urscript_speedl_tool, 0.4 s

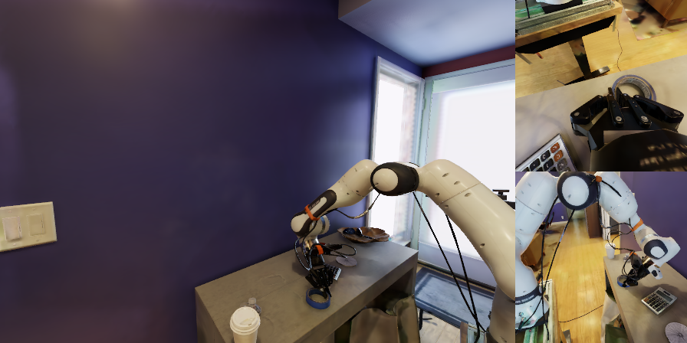R 279 615 784, 21 74 -64, -95 0 -31, 14. Camera 636, 0 13 99, 100 1 0

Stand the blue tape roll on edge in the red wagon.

speedl(in_tool([0.055, -0.022, -0.111, -0.01, -0.13, -0.08]), a=5)
rq_move(255)
